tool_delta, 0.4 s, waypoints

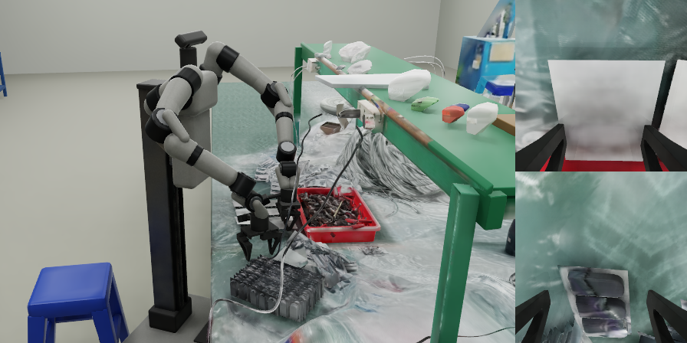R 6 811 1476, 0 100 -1, 87 0 50, 80. L 101 805 1675, -3 100 -3, -16 3 99, 58. Camera 840, 0 34 94, 100 0 0

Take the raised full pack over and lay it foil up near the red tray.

R502498515500501486501 L504499512497497502496
